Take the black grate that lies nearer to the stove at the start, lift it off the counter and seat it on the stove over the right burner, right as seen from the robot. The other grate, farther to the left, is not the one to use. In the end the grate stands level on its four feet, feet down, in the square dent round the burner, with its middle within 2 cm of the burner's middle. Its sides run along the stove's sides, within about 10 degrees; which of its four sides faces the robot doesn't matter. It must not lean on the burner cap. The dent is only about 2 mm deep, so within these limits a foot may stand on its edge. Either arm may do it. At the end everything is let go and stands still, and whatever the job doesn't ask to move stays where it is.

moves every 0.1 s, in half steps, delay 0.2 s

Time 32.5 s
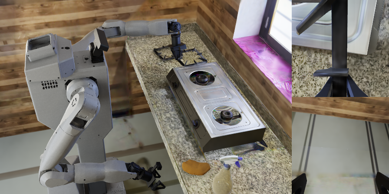C539 R524897544577562511526484405089e377841517 L551794708511595472408500462018e441763746 E500529

L527466435500504494490
L529474427
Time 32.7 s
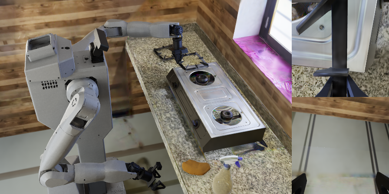C539 R524897544577562511526484405089e378841517 L553795702510595472407499463018e444761745 E500529

L519482441
L518484437500506500490e535476484
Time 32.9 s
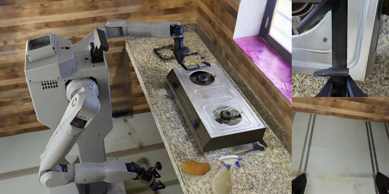C539 R524897544577562511526484405089e378841517 L555793697511595472407500463018e447761744 E500529

L521482433e538472481
L527470426499504496490
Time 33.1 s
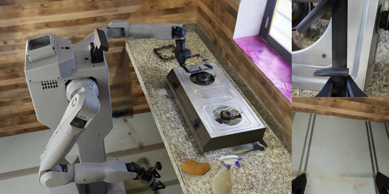C539 R524897544577562511526484405089e378841517 L557794690510595472407500464018e451761742 E500529

L525466442498504493490
L520476439
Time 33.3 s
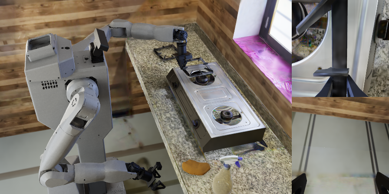C539 R524897544577562511526484405089e378841517 L557796687508596472407498464018e453759741 E500529

L521482433501504498490e539478475
L527482426e545474470
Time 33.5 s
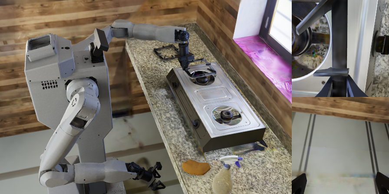C539 R524897544577562511526484405089e378841517 L561793679510595471406500466018e458759738 E500529

L521472441
L522468438497504495490
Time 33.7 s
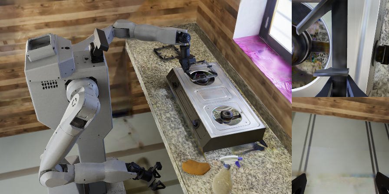C539 R524897544577562511526484405089e378841517 L562794676510595472406500465018e460758737 E500529

L523476434
L527482428501502498490
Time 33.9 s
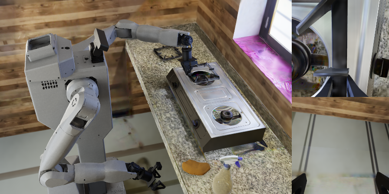C539 R524897544577562511526484405089e378841517 L564793667510595472405500467018e465757734 E500529

L519486443e536478472
L518484437498506499490e537478470
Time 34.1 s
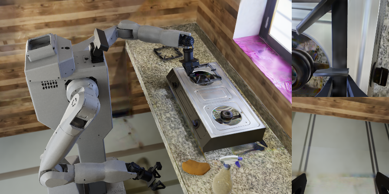C539 R524897544577562511526484405089e378841517 L567793663511595472406500466018e468756731 E500529

L522474431
L531470429
